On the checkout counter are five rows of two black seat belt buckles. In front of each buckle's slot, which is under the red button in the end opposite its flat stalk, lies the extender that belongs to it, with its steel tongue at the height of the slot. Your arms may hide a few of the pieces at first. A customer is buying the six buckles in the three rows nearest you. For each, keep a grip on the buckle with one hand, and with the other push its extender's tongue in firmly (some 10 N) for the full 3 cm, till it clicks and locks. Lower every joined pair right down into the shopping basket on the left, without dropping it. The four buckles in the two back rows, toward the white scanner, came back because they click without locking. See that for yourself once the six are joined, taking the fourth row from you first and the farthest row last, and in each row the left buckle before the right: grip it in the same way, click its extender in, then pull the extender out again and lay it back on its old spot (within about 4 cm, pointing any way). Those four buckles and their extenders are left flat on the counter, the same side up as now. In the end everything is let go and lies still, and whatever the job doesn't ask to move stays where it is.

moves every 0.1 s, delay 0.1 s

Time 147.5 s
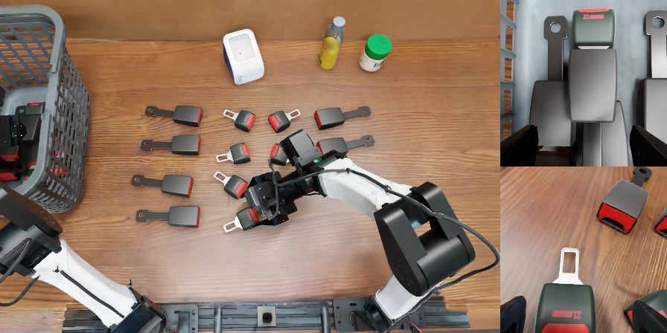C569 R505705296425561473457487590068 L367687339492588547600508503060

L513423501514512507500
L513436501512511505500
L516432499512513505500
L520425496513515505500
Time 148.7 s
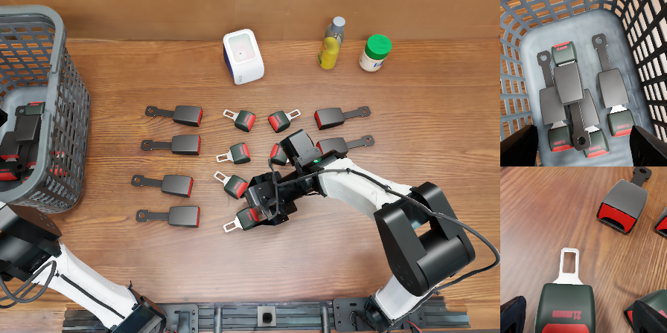C569 R505705296425561473458487590068 L378656333502584554597512478060

L533445490513514505500
L540441490515516506500
L549441488515517505500
L556445487514519504500
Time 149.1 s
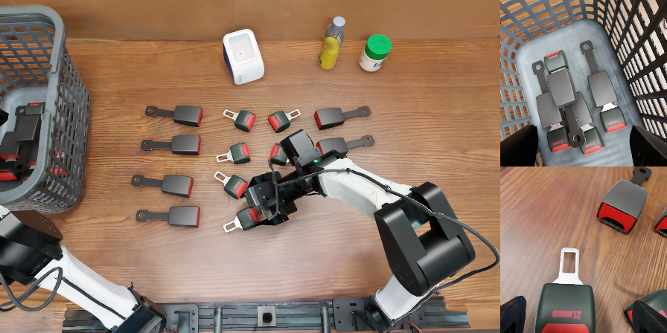C569 R505705296425561473458487590068 L383649330505583556594515469060

L559454487513520503500
L563462488512522503500
L564464488512522503500
L548466492512518503500
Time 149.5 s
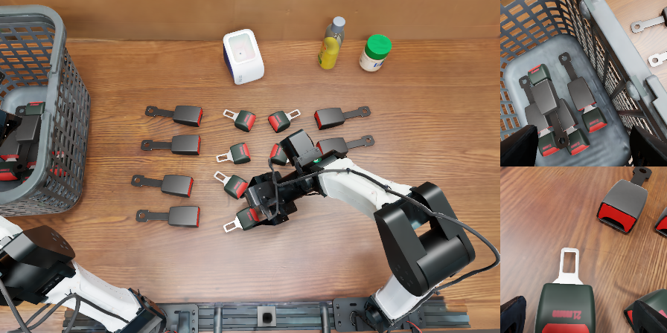C569 R505705296425561473458487590068 L396643325512581558589518457060

L548472492512518503509
L552481489511519503509
L560485487510521503500
L548479490511517502500
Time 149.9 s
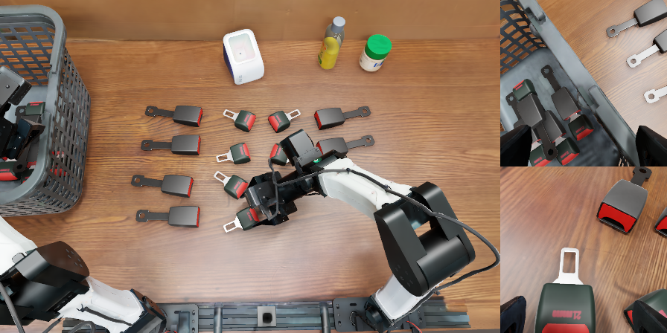C569 R505705296425561473458487590068 L407643323518580557582521446068

L546482490511518502500
L547490489510519501500
L554496486509521501500
L544489489510517501500
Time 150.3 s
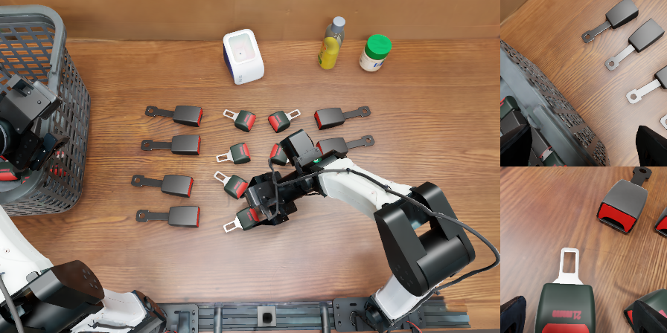C569 R505705296425561473458487590068 L417646320524580555573522435068

L542491489510517501500
L542498489510519501500
L547505486509521500500
L538497489509517500500
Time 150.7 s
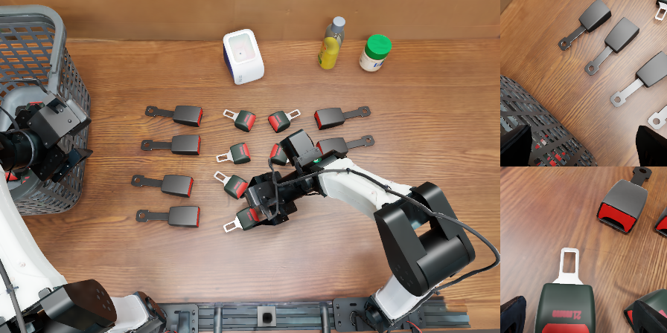C569 R505705296425561473458487590068 L427652316530581551563523426068

L537497489510517499500
L539502489510518499500
L545508486509521499500
L536499490509517499500
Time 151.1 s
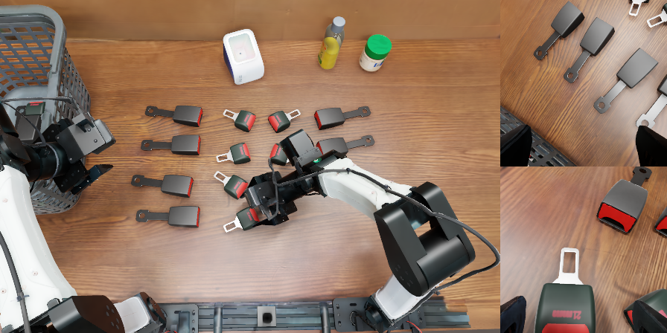C569 R505705296425561473458487590068 L435659313536581546552524418068

L534500489510517499500
L535504489510518499500
L541511486509520498500
L533501490509516497500
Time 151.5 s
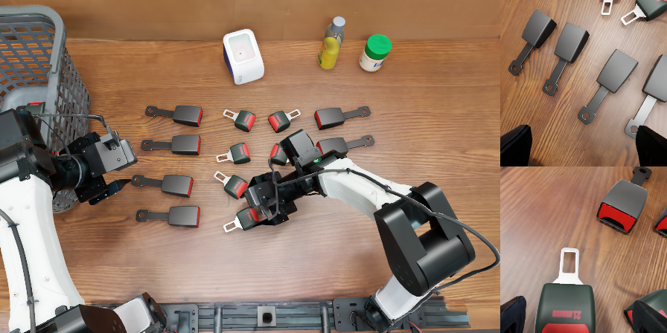C569 R505705296425561473458487590068 L442668310541582541540524412068

L532502489509516497500
L534506489510518497500
L538512486509520497500
L531503490508516496500
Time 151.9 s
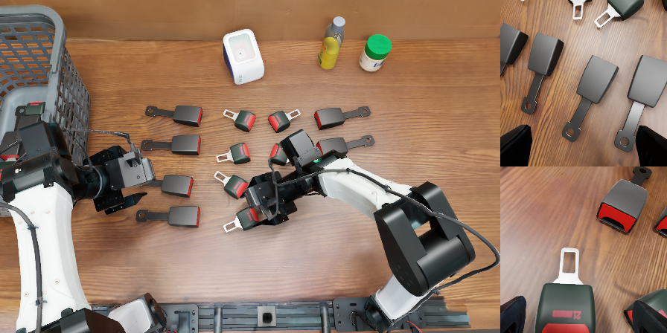C569 R505705296425561473458487590068 L449676306545582535527524407068

L527505491507516496500
L527510491508517495500
L530519488506519494500
L525510492506515494500
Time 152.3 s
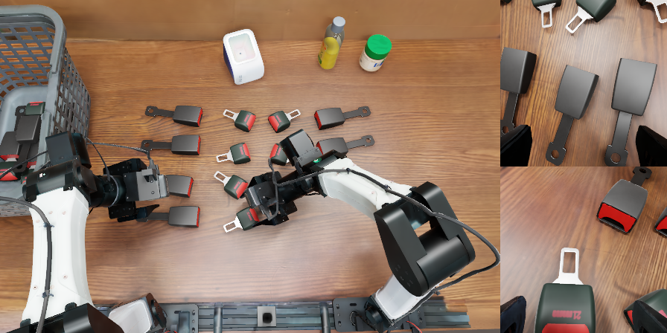C569 R505705296425561473458487590068 L455685303549583528514524404068

L521512493505514493500
L519515494506514493500
L520519492505515493500
L519515493505514493500
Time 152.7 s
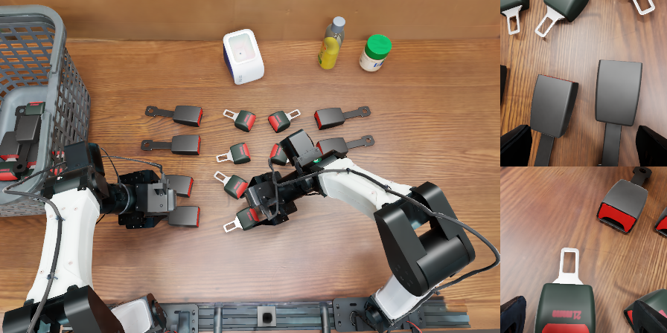C569 R505705296425561473458487590068 L458695300552583521504522403068

L517509497504510493500
L515505499503508493500
L514502500502506492500
L513500501502505492500
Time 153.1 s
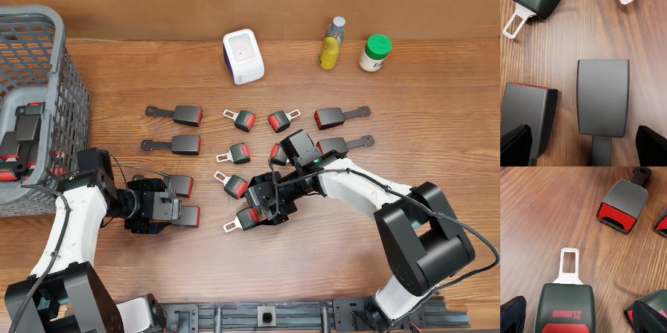C569 R505705296425561473458487590068 L459702298554583514497519402068

L512498501502504493500
L512497502503503493500
L512496502503503493500
L512497501503503493500
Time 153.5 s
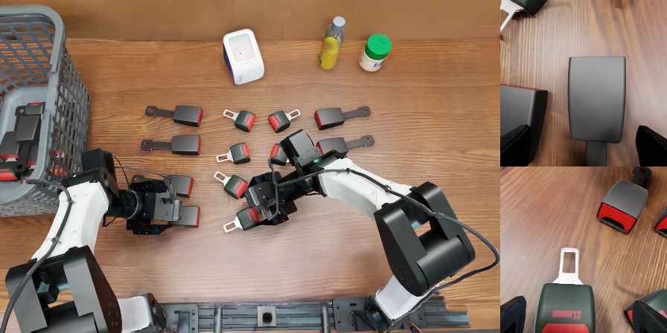C569 R505705296425561473458487590068 L460706297556582511496515401068

L512496502503503493500
L512493502504503493500
L511490503505503494500
L511489503505503494500
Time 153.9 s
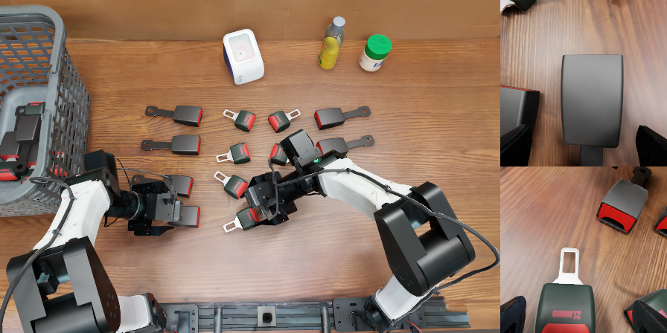C569 R505705296425561473458487590068 L460708297556582508496513401068

L511488504505503494500
L511488504505503494500
L509489504505502494500
L507490504505501496500
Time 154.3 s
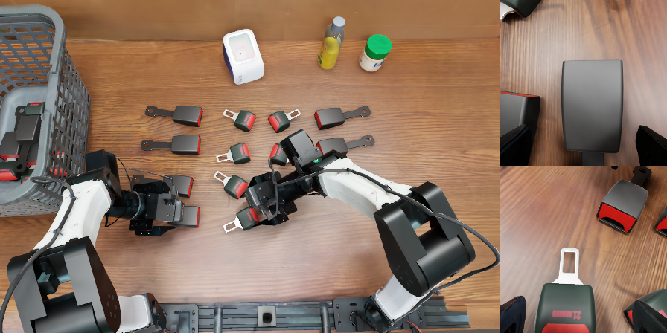C569 R505705296425561473458487590068 L461708297558581509495514401068

L504492504504501497500
L502494502503500499500
L501496502
L500498501
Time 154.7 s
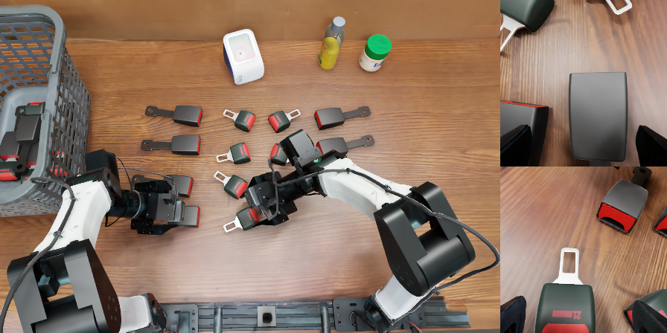C569 R505705296425561473458487590068 L463706298561579511494518402068

hold
hold
hold
R499505499499499501500 L498508497495499500500
R498511499497498502500 L496516496491498501500
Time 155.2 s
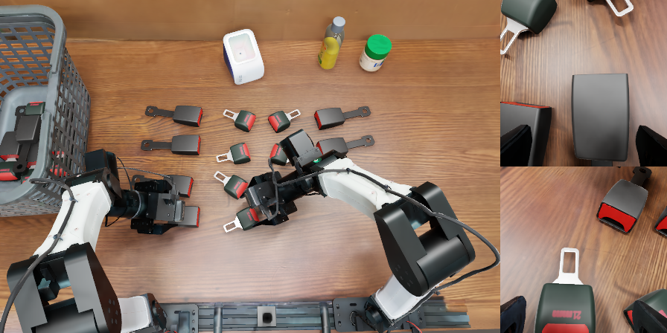C569 R505705296425561473458487590068 L463705298561579511494519402068

R499517497495498501500 L496523495489498500500
R499518496495498500500 L497526495488498500500
R500516497496498500500 L497526496489499500500
R500516497496499500500 L498526495489499499500
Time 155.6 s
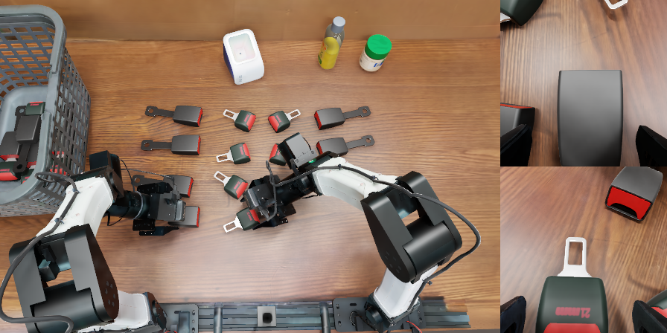C569 R506711295427561469457494590068 L463710296562578505495510401068

R502518497497499498500 L497526494489499500500
R504520497497500496500 L496525494490499501500
R505520496496500495500 L497523494492500501500
R506520495496500495500 L499521494493500500500
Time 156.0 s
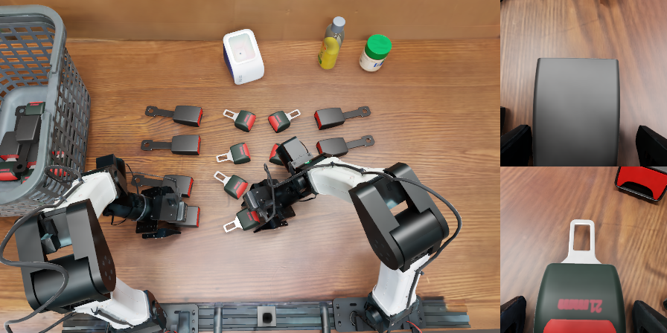C569 R506717294429562467457499590068 L463717295563577498495501400068

R505516496497500495462 L499515495494500500461
R506515495498500495462 L499512495495501500461
R508515494498500494481 L497512493494501502481
R508516494498500494481 L496513494495501503482
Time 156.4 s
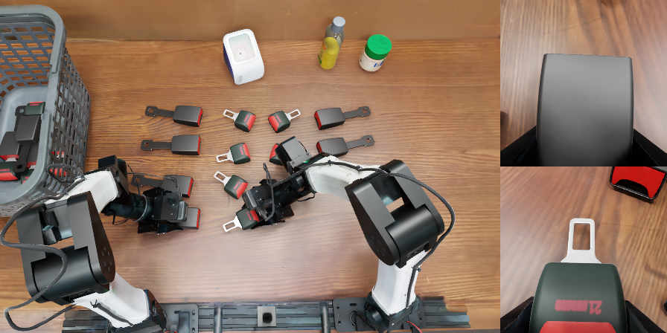C569 R505718295428560466457500590051 L464719295565576497496500400049

R508516495498500494481 L496513494495501503482
R508515495498500494490 L496512494495501503490
R505493499503500498490 L496493499502501504490
R501471503509500502490 L495474506509500505490
R499453504512500505490 L494454513516499506490
R495437503514500509490 L499438519521498502490
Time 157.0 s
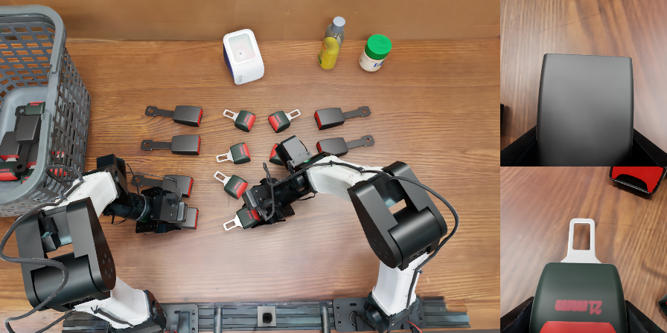C569 R506715296428562468457496590051 L462715295561579500495504400049

R497436493509504507490 L504433511516496499490
R501441483504508502490 L507432504511495497490
R506446473499513498490 L512432492508493495490
R508451469497518496490 L516433485507492494490
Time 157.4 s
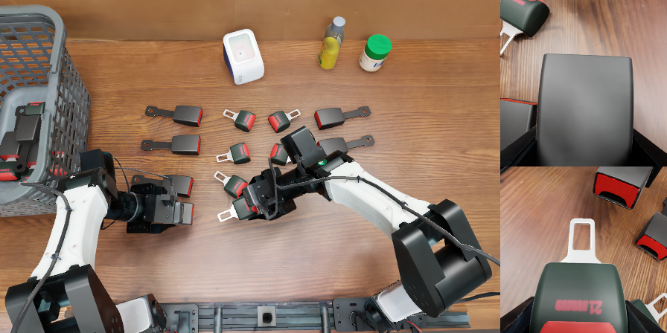C569 R504694295423561480461481590051 L463697293558581510496514401049

R509454469497522494490 L519434478506491494490
R510455470496524494490 L519435476506491494490
R508456477497524495490 L518441479506491494490
R507457484498523497490 L516447481505492494490
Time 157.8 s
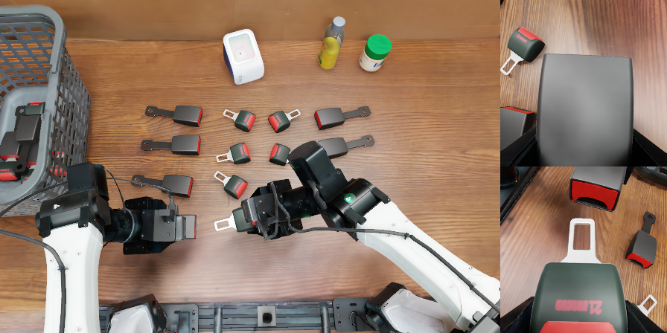C569 R505676284423563494475479595051 L467680281558580515504515401049

R505476492497517498490 L513466491503495493490
R502487499497511499490 L510481500502497493490
R501498499497506499490 L508490505501499494490
R500501497497503500490 L508493504500499494490
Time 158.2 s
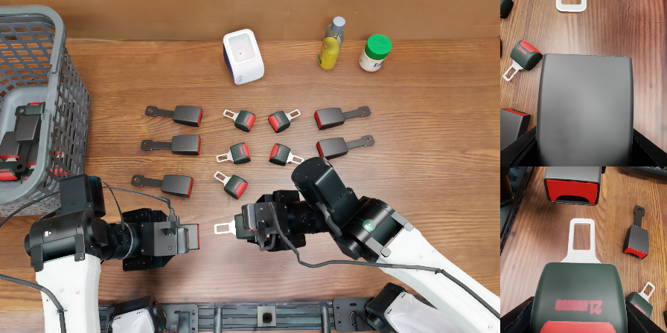C569 R505669280425566503488483598051 L470673276558580517508516402049

R499502495497501500490 L509495502499499494490
R500505495497501500490 L509497501498500494490
R499507494497500500490 L509499501498500494490
R500507495 L507498502499499494490
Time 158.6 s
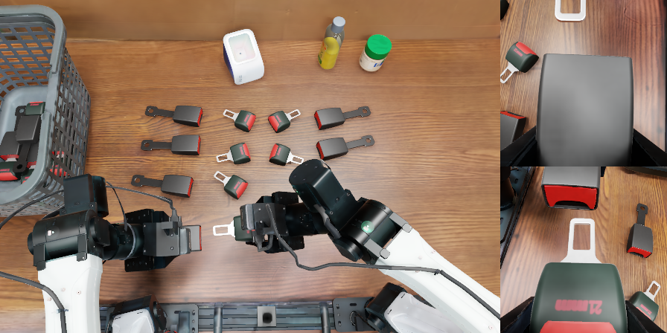C569 R505670279425566502490485598051 L471674275559580515507514401049

R502507496 L506496504499499494490
R502506496 L506494505500499494490
R502506497 L506494505500499494490
R502506497 L506493505501499494490
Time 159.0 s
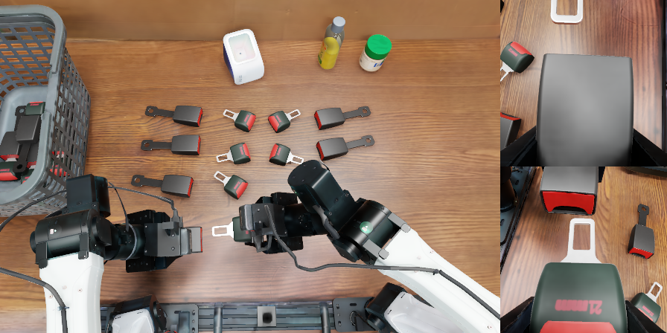C569 R504670279425566501490486598051 L471674275559580514507512401049

R502506497 L506493505501499495490
R502504497 L505494504501499495490
R501501498 L503495503501499497490
L502496502
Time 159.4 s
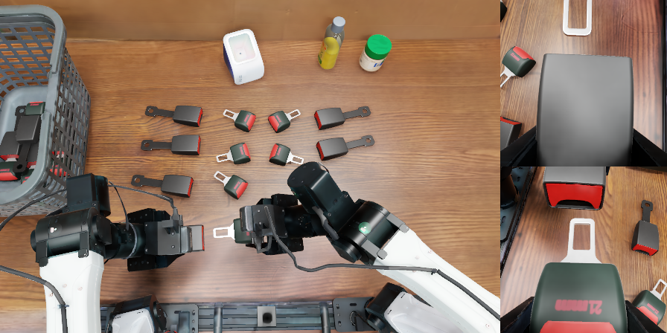C569 R505672279426567501490488599051 L472674275562577514508512401049

R500498499 L500497502
R500498499 L500498502
R500498499 L499498502
R500498499 L499498501
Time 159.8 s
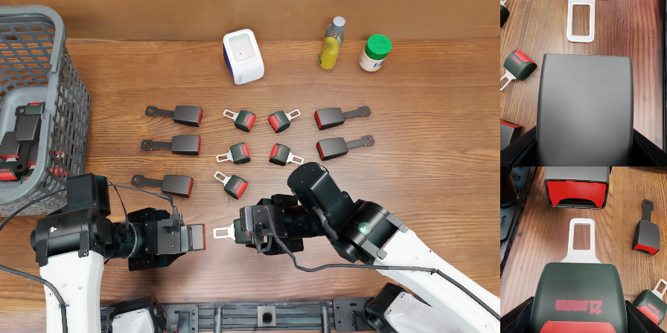C569 R505672278426567501490488599051 L473673275563577515509512401049

R500498499 L499498501
L499498501
L499498501
hold
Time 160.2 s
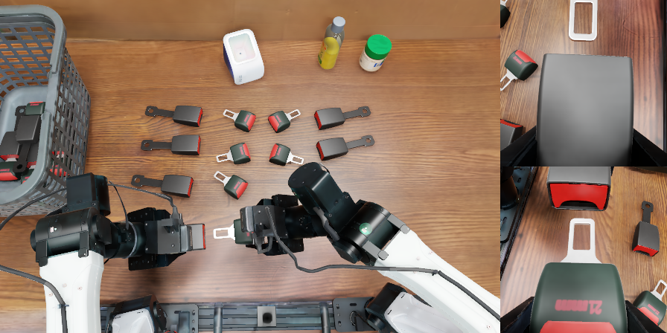C569 R505671278425566501490487599051 L473673276563576515509512401049

hold
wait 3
R499500498498500500490 L503501498499501500490
R497499495497500501490 L505500497497501499490
R498499495 L505500497497501499490
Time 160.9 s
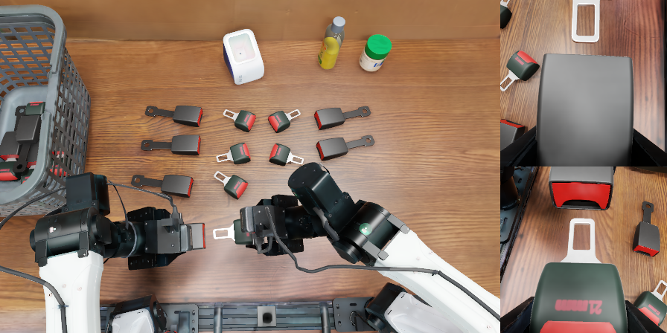C569 R505671278425566500489488599051 L473673276563576515509512401049

R498500495497500500490 L505500497497500499490
R498500496497501500490 L506500497497500499490
R498500497 L505500497497499499490
L503500498
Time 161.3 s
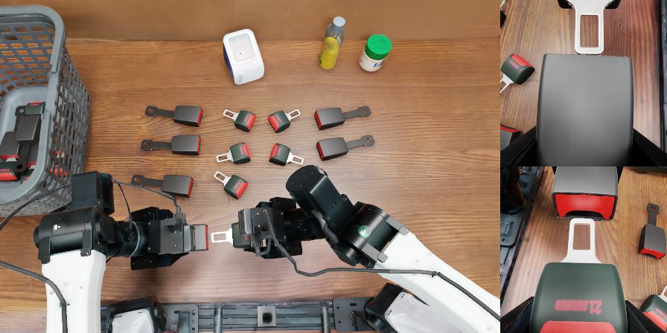C569 R504671276425566498489491599051 L474673275563576513507510401049

L502500499
hold
L501500498
L501500498
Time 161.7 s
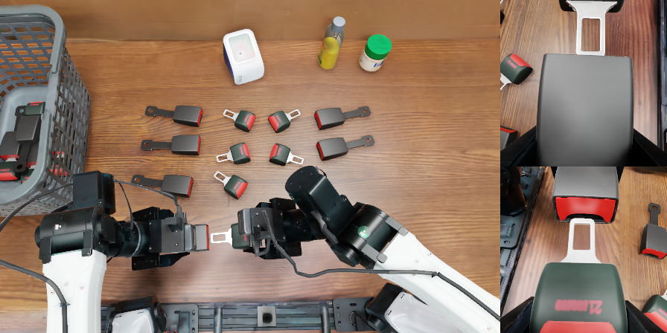C569 R504671276425566498490492599051 L474673275563576512509509401049

hold
R499500499499500500490 L504500498499500499490
R499500497497501500490 L507500496497501499490
R498500496496501500490 L509500494496501498490
R497499495496501500490 L508500494495500498490
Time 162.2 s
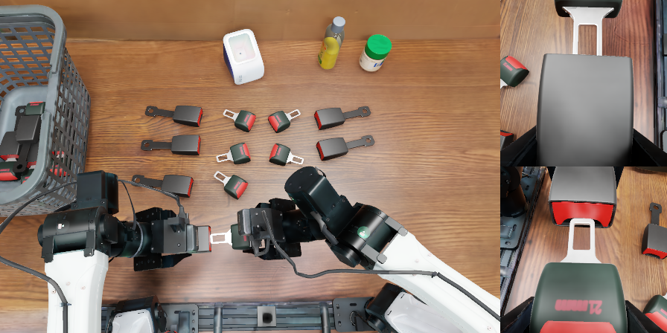C569 R503671275425566497491493599051 L476673274564576510507507400049

R496498493495500501490 L510498494495500496490
R495497492494500502490 L513496494495500495490
R492494488494498503490 L520490493495501490490
R489491485493496505490 L525485492495502485490
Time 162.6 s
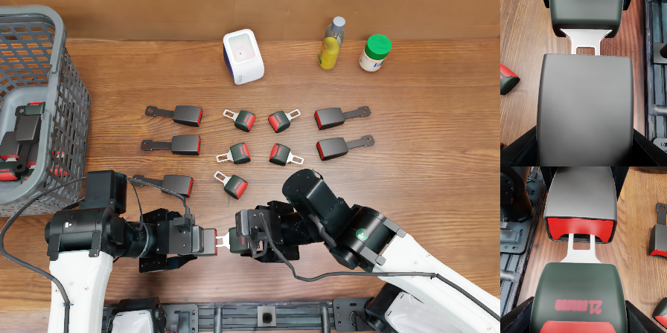C569 R503671274424565495491497600051 L479673273565576506506502400049

R486485484495494507490 L529478492496503480490
R484480482496491510490 L534471493498504474490
R481475481497488512490 L538463493499504468490
R478472478497486513490 L543457493500505463490
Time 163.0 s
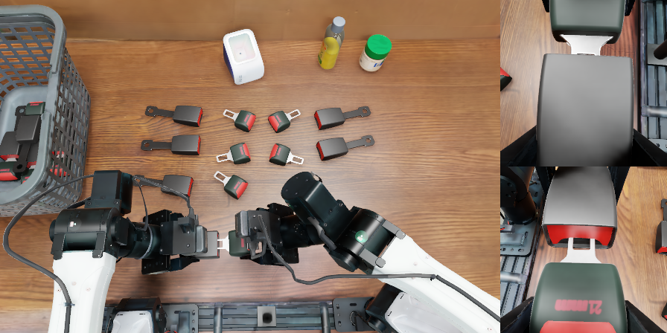C569 R502671272424565494493501600051 L480673272565576504506499400049

R479474479498487512490 L541458493500505464490
R481476480498488511490 L538460493499505466490
R487484486498491508490 L529471495500503475490
R491490490498494505490 L521480497500502482490
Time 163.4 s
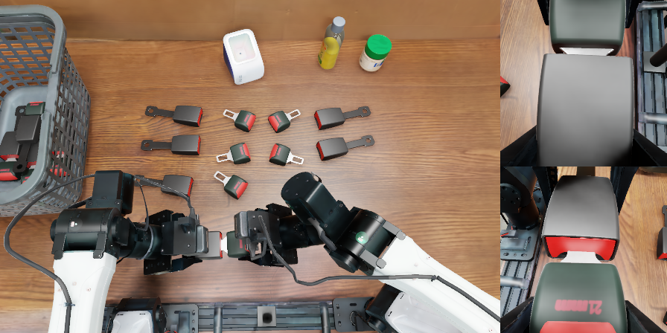C569 R502670272423563493492501600051 L481672271567574503506498400049

R494494494499496503490 L514487498500501488490
R496497496499497501490 L509493498500501493490
R498499499499499500490 L504497499500500496490
R498499499 L504497499500500497490
R500501500500500499490 L500500499500500499490
R501502502500501498490 L497503499500500502490
R502503503500501497490 L495505499500500504490
R503504504500502497490 L492506500500499506490
R503505505501502496490 L490508500500499507490
R504506506501503495490 L487510500500499509490
R505507507501503495490 L485512500500499511490
R505507507501503495490 L486512499500500511490
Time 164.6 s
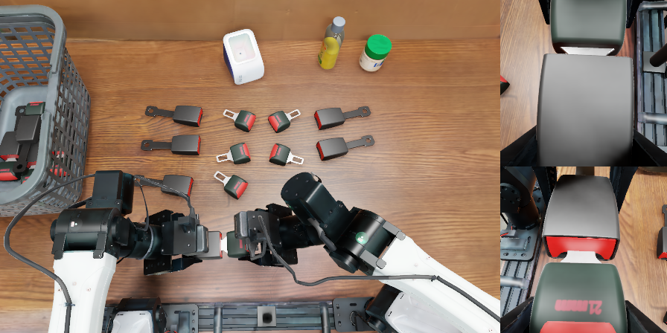C569 R502670272423564493492501600051 L481672271567574503507498400049

R505506507501503495490 L486512499500500511490
R505506507501503495490 L486511499500499511490
R505506507501503495490 L486511499500499510490
R505506507501503495490 L486511499500499510490
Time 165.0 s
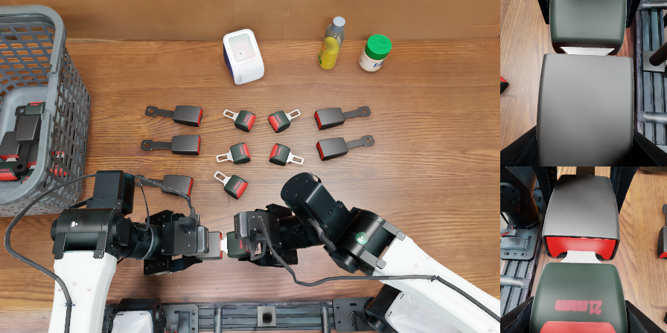C569 R502670272423564493492501600051 L481672271566575502506498400049

R505506507501503495490 L486511499500499510490
R505506507501503495490 L486511500500499510490
R505506507501503495490 L486511500500499510490
R505506507501503495490 L486511500500499510490
R505505509501504496519 L493505500499500504490
R505505510501504497519 L499500500499500499490
R505505509501504497514
R504504508501503498500 L501498501
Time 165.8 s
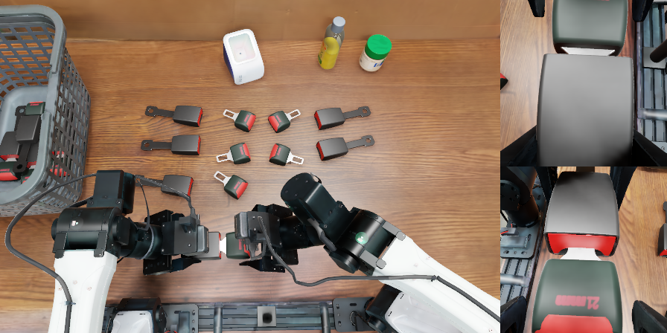C569 R502671272424565493492502600068 L480673271565576502506497400049

R504504508501503498500 L487498505503500499490
R504504508501503498500 L472498509505500501490
R504505507501503498500 L467498512508502502490
R502511518502507499500 L467497520511499504490
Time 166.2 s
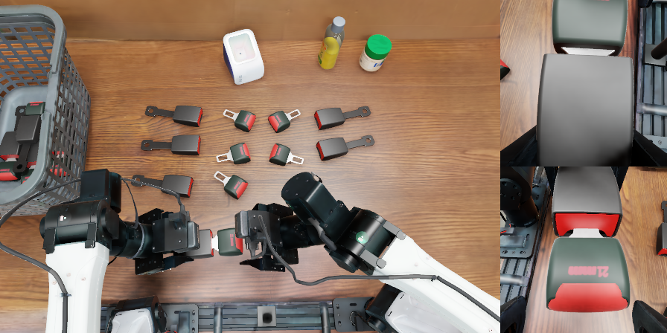C569 R502671272424565494493501600068 L475673272565576504511495401049

R499517527502511501500 L467497525510495504490
R499517525501511501500 L475497521507495503490
R500522526498513501500 L475492521505491503490
R499522531499515503500 L473486523504487503490
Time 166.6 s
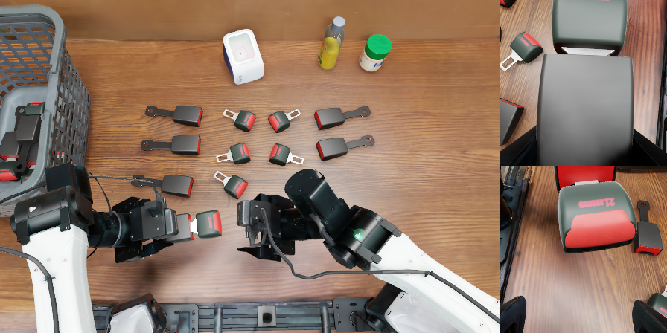C569 R502674280421562504502496600068 L465671279562577514518503402049

R499522530498515502500 L474485523504486503490
R500525530497515501500 L473483522502484502490
R499524533498516502500 L471481521501482501490
R500523531498515502500 L472481520500482501490
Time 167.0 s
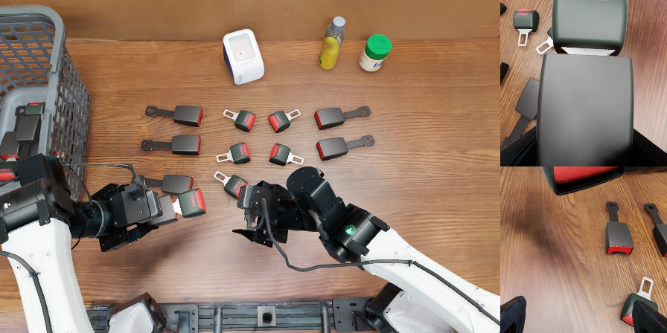C569 R500678290419556517517494598068 L457666286556579526532508406049

R501525530498516502500 L472480519500482501490
R501524532499516503500 L470479519500481500490
R502525531498516502500 L470479519500481500490
R503527531497516502500 L469478518500481500490
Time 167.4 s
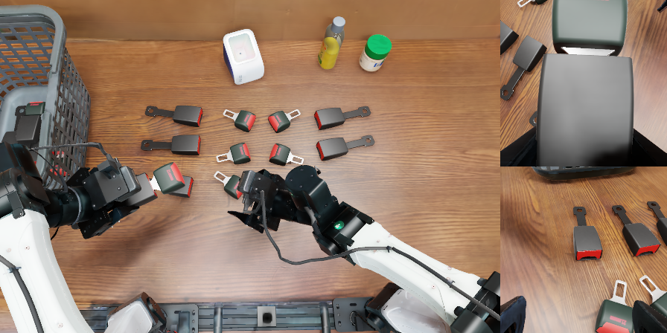C569 R499683300419550531531492595068 L448659293549579537549510413049

R502527532498516502500 L468477518500481501490
R502527531498516502500 L468477517500481501490
R503531529497515502500 L467478516500480500490
R503533529498515502500 L465477516499480500490
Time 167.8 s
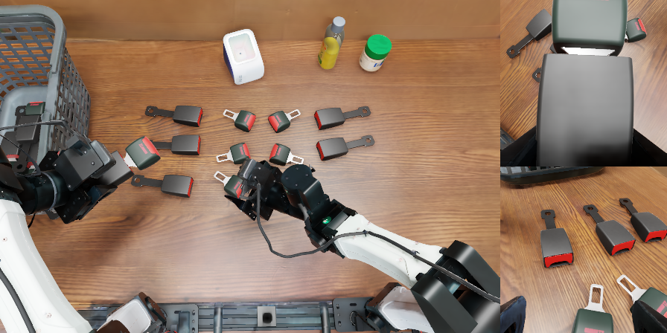C569 R497689309421544543544493589068 L439651299540579546564512424049

R504534527497514502500 L465478516499480500490
R501537515496510500500 L464479516499480500490
R498537506495505499500 L463481515499480500490
R498530499495502498500 L459485516499481500490
